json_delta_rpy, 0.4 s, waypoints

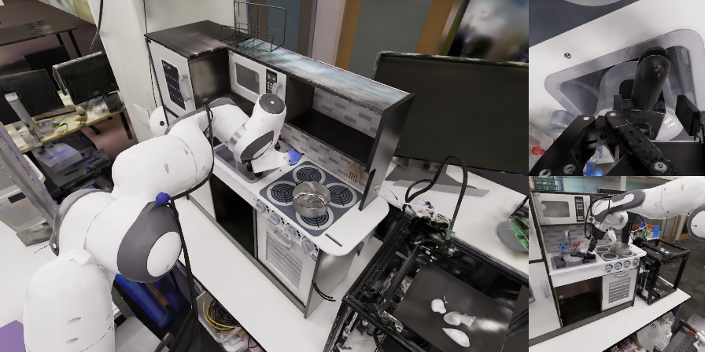R 744 187 570, 25 36 -90, -82 57 -1, 56. Camera 109 -306 1237, 60 43 -68, 58 -81 0

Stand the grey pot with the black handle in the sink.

{"arm": {"position": {"x": -19.9, "y": -23.5, "z": 42.7}, "rotation": {"roll": -0.2, "pitch": 1.0, "yaw": -0.4}, "grip": 1.00}}
